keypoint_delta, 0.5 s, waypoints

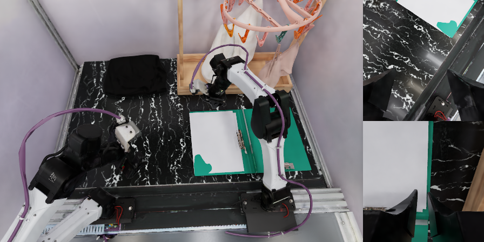R 135 817 527, -36 93 -5, -5 3 100, 18. L -151 645 243, 65 57 50, 61 0 -79, 91. Camera 899, -1 88 48, 100 1 0

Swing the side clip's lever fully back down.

R513480484492500518501499509 L503502502503499498497499504
